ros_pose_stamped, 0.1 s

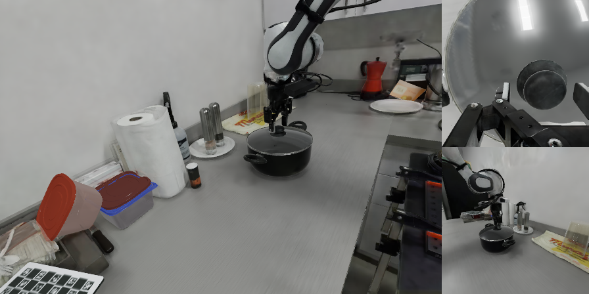R 589 -99 152, -1 0 -100, 19 98 -1, 72. Camera 255 597 481, 60 -66 -45, -77 -62 -13
pose: {position: {x: 0.5885, y: -0.0987, z: 0.1518}, orientation: {x: -0.095, y: -0.995, z: 0.003, w: 0.003}}
gripper: {position: 0.0716}

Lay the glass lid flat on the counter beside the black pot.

pose: {position: {x: 0.5892, y: -0.0979, z: 0.1479}, orientation: {x: -0.094, y: -0.996, z: -0.004, w: -0.002}}
gripper: {position: 0.0722}
